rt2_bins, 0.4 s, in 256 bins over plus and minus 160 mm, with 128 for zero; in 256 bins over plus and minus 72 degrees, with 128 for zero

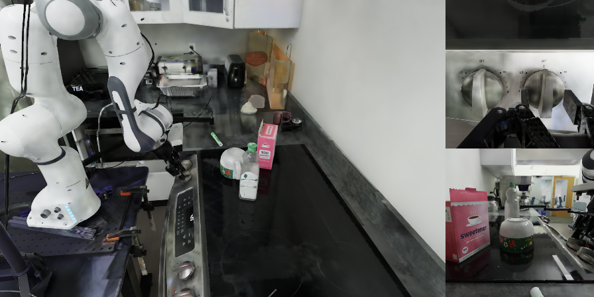R 352 158 12, 47 1 -88, 0 -100 -1, 46. Camera 431 -717 686, 8 84 -54, 100 -10 0

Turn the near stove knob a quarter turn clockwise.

0 128 128 129 128 128 128 121
